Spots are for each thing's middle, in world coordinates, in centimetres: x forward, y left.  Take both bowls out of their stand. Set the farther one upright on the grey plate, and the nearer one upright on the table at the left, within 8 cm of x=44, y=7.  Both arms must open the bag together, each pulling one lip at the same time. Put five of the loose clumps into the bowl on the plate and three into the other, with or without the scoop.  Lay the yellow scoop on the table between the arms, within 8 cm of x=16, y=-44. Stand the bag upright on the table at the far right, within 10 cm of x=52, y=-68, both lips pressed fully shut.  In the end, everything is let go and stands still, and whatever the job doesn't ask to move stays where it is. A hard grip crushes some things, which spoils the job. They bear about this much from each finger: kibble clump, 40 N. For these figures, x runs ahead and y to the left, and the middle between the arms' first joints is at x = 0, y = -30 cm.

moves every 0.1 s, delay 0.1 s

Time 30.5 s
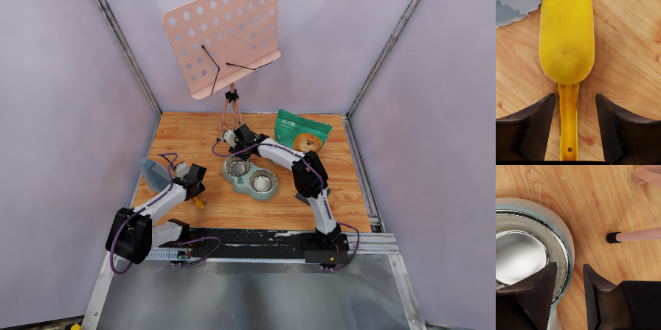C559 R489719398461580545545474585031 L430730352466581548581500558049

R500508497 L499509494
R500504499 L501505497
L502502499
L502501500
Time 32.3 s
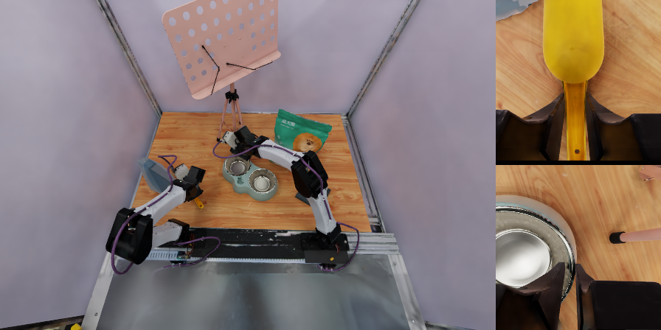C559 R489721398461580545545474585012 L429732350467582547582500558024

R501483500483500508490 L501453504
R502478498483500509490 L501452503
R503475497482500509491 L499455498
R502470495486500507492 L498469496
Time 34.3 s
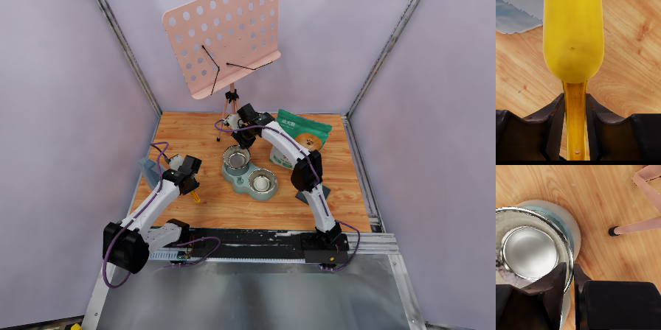C559 R489702398453584527547499588008 L429713350467582547582500558024

R500494499
R501496500
R501498501
R501499501
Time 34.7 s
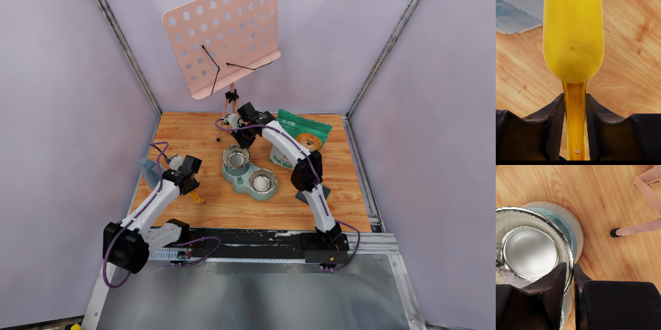C559 R488701398451583526547500588008 L429713350467582547582500558024

hold
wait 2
R503490493500509500493 L506498499501509500490
R505479485500517499493 L511497498501517500490
R512473474500522499493 L516496497501522500490
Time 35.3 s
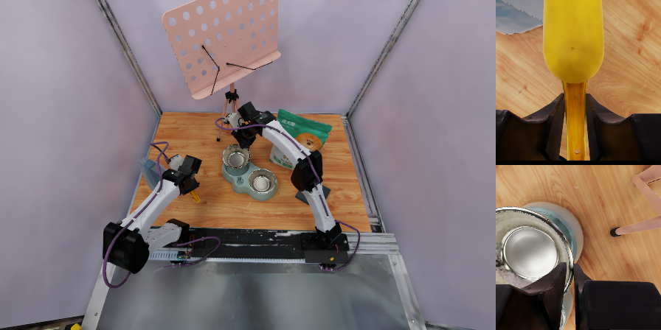C559 R489701398452584526550502587008 L429713350467582547583501556024

R517462466503524499493 L519497496501524499490
R518456461505522501493 L519501494499523500490
R519456464508520502493 L521503493498522500490
R522466468508518502493 L524504491498522500490
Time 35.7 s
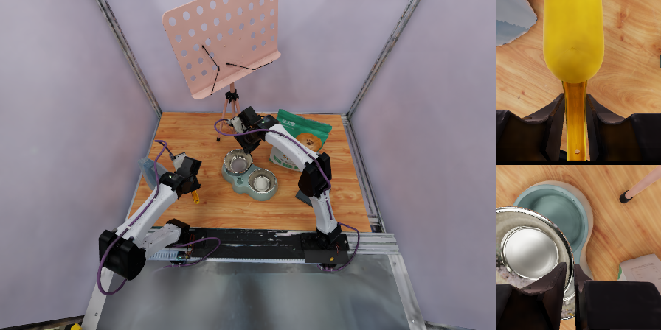C559 R494696387461587531566503575008 L434710350478581555592499539024

R526477469506518501493 L527504490498522500490
R519485480505514500493 L520504492499516500490
R520487480506512500493 L521503492499516500490
R523488478506512500493 L523502492499516499490
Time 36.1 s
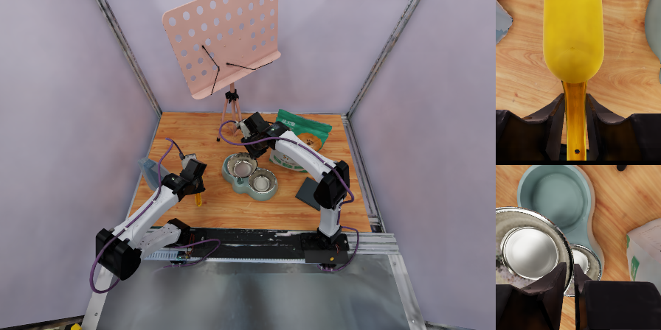C559 R501691377465586537576502565008 L440710349488581557598500521024

R531491469505512499493 L529501490500519499490
R523486477506510501493 L523501492500514499490
R524486479507510501493 L525499493500514499490
R527491480506510501493 L528498493500515498490
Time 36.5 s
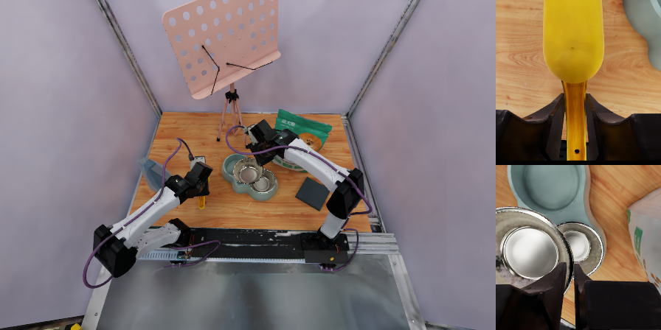C559 R509690368470586540581502558008 L447710346496582557600501505024

R534498474505511499493 L534496492500518498490
R526497480505509499493 L528496494501514498490
R527495482506509500493 L529496495501514498490
R530497481505509499493 L530496494501515498490
